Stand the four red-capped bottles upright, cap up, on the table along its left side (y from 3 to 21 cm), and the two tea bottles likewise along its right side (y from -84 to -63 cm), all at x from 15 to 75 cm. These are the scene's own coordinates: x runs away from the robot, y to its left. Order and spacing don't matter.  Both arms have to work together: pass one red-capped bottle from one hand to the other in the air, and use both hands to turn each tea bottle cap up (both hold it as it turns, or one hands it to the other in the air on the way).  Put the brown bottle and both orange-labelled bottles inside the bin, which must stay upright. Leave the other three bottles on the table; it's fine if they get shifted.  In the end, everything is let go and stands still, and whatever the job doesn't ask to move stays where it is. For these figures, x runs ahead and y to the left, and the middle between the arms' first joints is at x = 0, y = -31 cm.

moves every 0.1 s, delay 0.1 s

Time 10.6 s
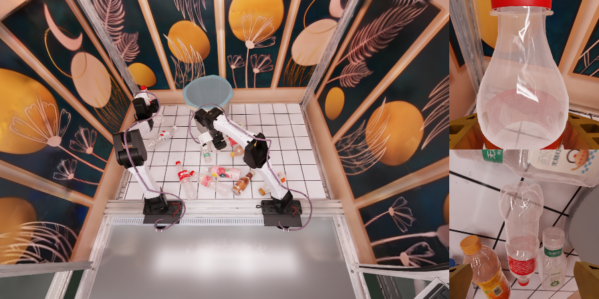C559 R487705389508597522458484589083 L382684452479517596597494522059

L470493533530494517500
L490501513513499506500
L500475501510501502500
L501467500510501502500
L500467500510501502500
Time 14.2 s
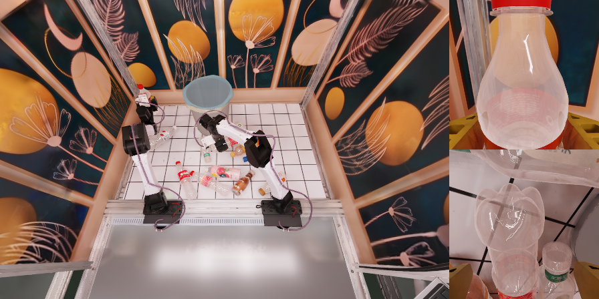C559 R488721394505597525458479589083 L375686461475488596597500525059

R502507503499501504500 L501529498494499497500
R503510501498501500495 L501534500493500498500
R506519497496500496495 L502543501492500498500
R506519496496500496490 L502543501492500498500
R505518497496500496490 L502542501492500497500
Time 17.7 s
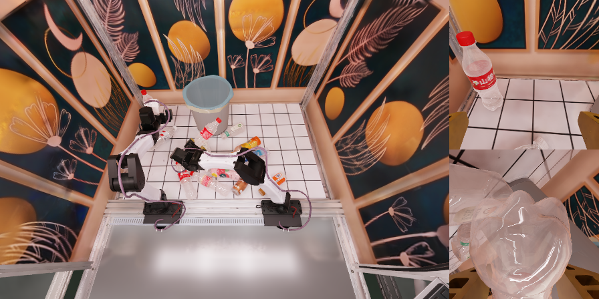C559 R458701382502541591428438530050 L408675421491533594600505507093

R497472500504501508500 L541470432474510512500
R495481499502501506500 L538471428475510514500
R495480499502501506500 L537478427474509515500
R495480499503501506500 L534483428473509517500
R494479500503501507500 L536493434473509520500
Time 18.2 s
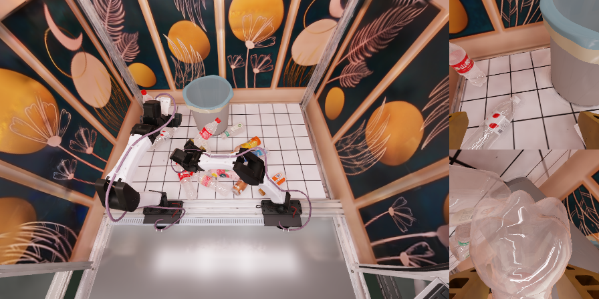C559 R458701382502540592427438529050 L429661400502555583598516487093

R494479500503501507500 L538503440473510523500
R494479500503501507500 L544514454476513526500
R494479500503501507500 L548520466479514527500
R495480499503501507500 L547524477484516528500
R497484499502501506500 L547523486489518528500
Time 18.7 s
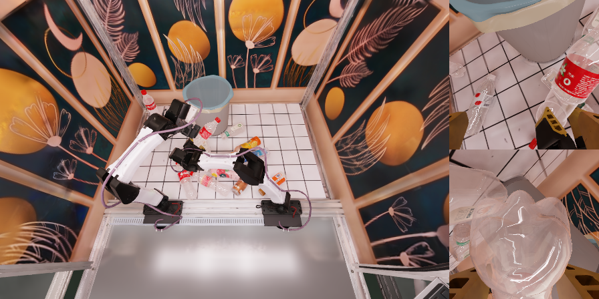C559 R457699383501540592428436529050 L455663384504575566584533458093

R498488498502501504500 L539525495492514520500
R499489499502501503500 L532527502494510512500
R500490500 L514515502497504507500
R502492500 L504500502500502504500
R502493501 L501492500502502502500
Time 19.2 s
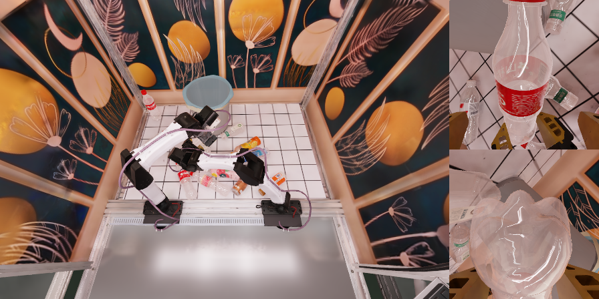C559 R456698382500539592431434528050 L470676383498583556570541441093

R502494501 L500490500503502501500
R501494500 L500490500503502501500
R501495500 L500490500502501502500
R501495500 L499490499
R501495500 L498491499
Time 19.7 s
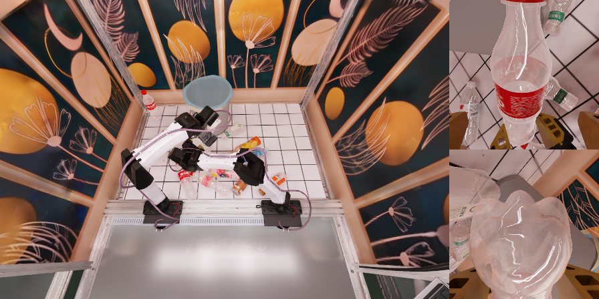C559 R456697382501538592431434528050 L471675383499582557570541441093

R500496500 L496498498
R500498500 L495502497
L496502497
L497501498
hold
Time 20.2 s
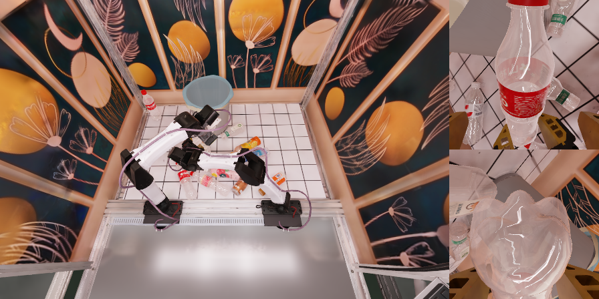C559 R456696382501538593432433528050 L471674383498582557569543441093

hold
hold
hold
hold
L506520507497502500500
L512538513494503501500
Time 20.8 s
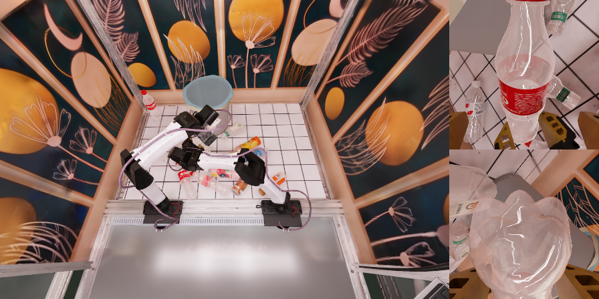C559 R456696382501538593432433528050 L470674383498582557568543441093

L515544526497505499500
L517543536502506497500
L510538534503504495500
L506532530503502494500
L503527519500501495500
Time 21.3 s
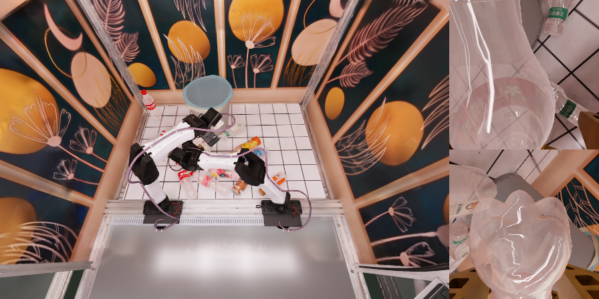C559 R456696382501538593432433528050 L473687390497583555565544438093

L501524510498500497500
L499508504500499498495
L497495502503499499495
L497495501502499499490
L497495502502499499490
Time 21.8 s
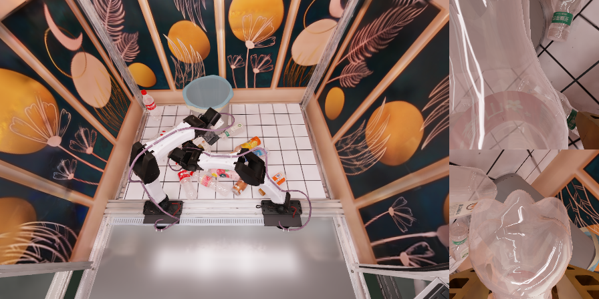C559 R456696382501538593432432528050 L473689393498582557565544438086

L496496502502499499490
L497496502502499499490
L497496501502499498490
L499496501502499497490
L500497500501499496490
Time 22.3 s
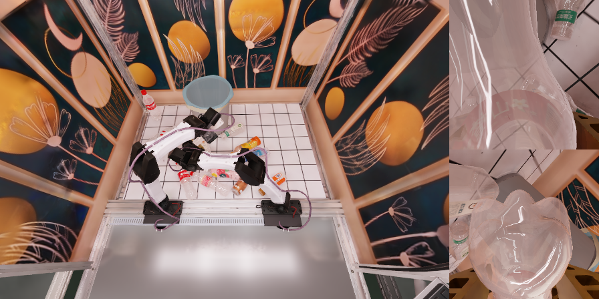C559 R456696382501538592431434528050 L472689394496582558564546438069

L501498499501499496490
R499499501 L502498498500499496490
R499499501 L502499497500499496490
R499499501 L502499497500499497490
R499499501 L501499498500499498495
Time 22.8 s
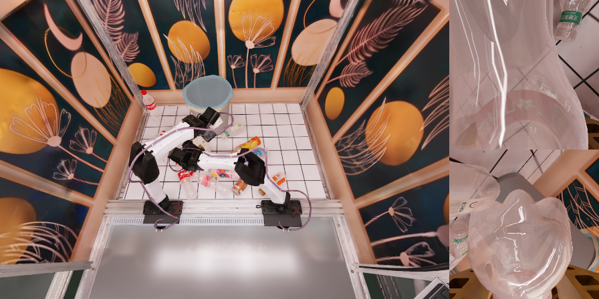C559 R456696382501538592430435528050 L471688394496581559565546440060

R499499502 L501500498499500498495
R498500501 L502500499499501499495
L502500498499501500505
L501500498
L501501499
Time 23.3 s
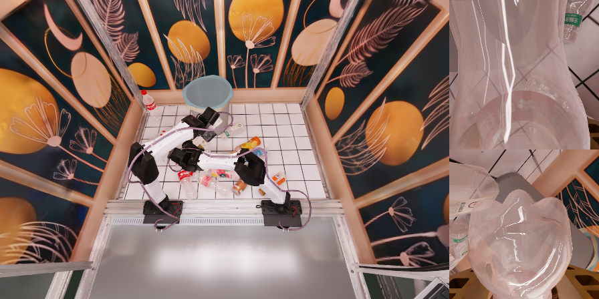C559 R456696382501538593430434528050 L471688394497581559567546441059

L501501499
L501501498
L501501499
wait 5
R499501500499499500527
R499501500499499500527
R500501500499499500517
R502503499 L496497503502499502500
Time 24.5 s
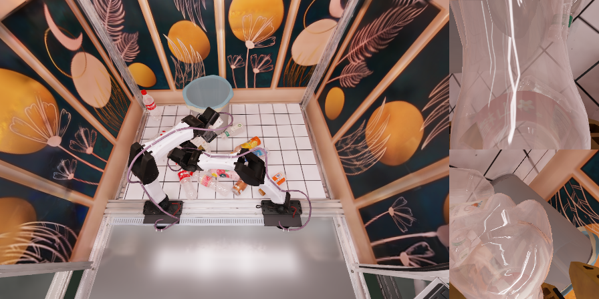C559 R455695382500537593433431527076 L473689393500583556566542438059

R503503499 L496497503503499502500
R503503499 L497497503503498502500
R503502499 L497497503503498502500
R503502499 L497497503503498502500
R511476488502502501500 L497497503502499502500
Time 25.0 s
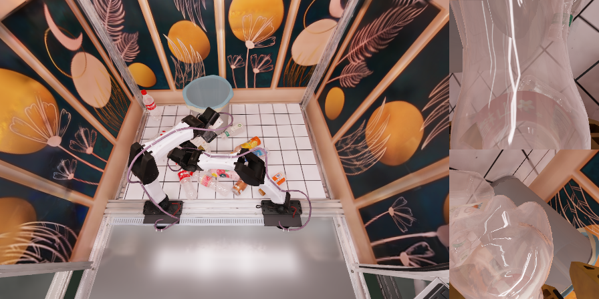C559 R455695382499538593433431527076 L472689393500582557566543438059

R518450477504505504500 L498498503
R529459457498505501500 L495497503503495493500
R534475439493505496500 L493496503504491485500
R556513448480507487500 L482487508511484473500
R579545465469509477500 L474477514518478464500
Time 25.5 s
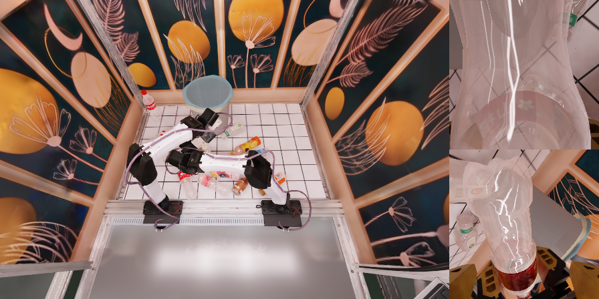C559 R459685370498542591437429531076 L471688393500581559570542442059

R591551480464507476500 L462471522524476460500
R594543485462504478500 L459466528527477461500
R590526490464502485500 L455468541529481464500
R584515494466499489500 L452469553531485468500
R585509501468497491500 L454474567527491477500
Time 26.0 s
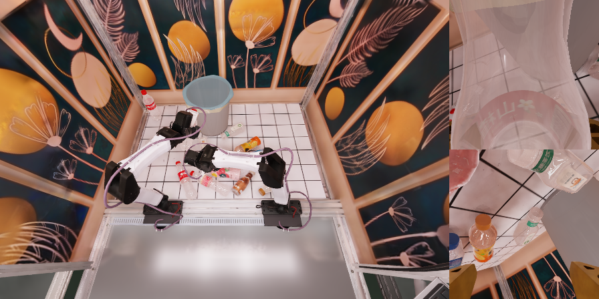C559 R488698364513573567430458558076 L449681399505562578595522477059

R586507505468496491500 L459475575523496484500
R576507516467494495500 L462477578522498488500
R565507525466492499500 L460481578521498490500
R558517531464493503500 L455483574522498490500
R552522533462494507500 L451484571524497490500
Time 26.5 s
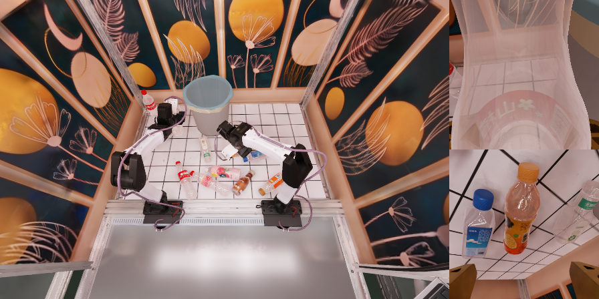C559 R520697376514591539436478573076 L427680424498545589600509498059

R544524536462496512500 L447491566525497491500
R538525536461498516500 L445498561526498492500
R527516529471500515500 L451509553524499493500
R518507520481501513500 L457516547523500494500
R511513500485500504500 L473515527514500497500
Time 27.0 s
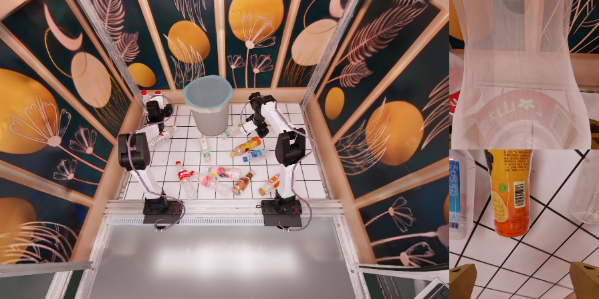C559 R542700402499599513446489583076 L403689445490530595599501511059

R506522491487500497500 L486510511506499500500
R504526485486499495500 L496496504505500501500
R504524484487499495500 L498492504506501501500
R504520484488499496500 L497493503506501500500
R503517484489499496500 L497493503506501500500
